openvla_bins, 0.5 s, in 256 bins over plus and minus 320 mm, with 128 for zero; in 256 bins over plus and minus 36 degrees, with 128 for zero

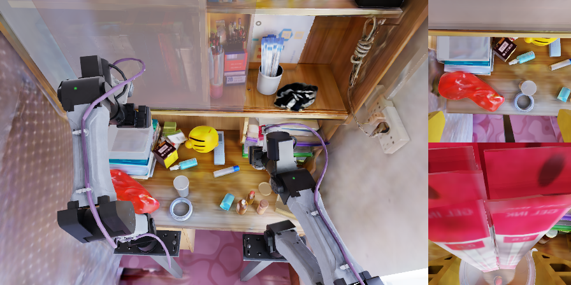R 161 21 781, -6 -32 95, 100 -5 4, 54. L -253 -65 699, 0 12 99, 100 1 0, 93. Camera 1026, 1 -57 -82

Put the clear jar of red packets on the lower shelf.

127 92 80 138 107 109 36 128 128 128 128 128 128 255
